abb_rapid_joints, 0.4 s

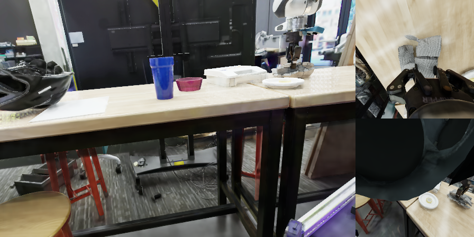R joints -45 28 6 -84 -1 112 -88, 537 -443 56, 1 -1 -100, -76 65 -1, 48. Camera -81 594 168, 82 -48 -31, -52 -85 -7
MoveAbsJ [-44.6,27.6,5.9,-83.8,-1.1,111.7,-88.4], vmax, fine, tool0;
g_MoveTo 47.8;

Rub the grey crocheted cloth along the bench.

MoveAbsJ [-48.6,28.9,5.1,-82.7,-0.7,111.2,-93.2], vmax, fine, tool0;
g_MoveTo 8.5;
